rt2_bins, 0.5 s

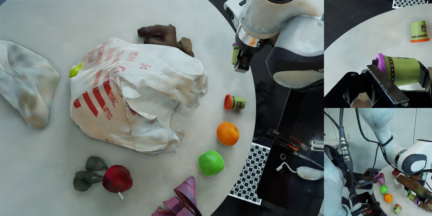R 397 -3 193, -4 0 -100, -20 98 1, 59. Camera 472 361 1045, 7 -16 -98, -91 -41 0

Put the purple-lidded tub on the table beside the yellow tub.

0 124 126 79 128 134 143 200
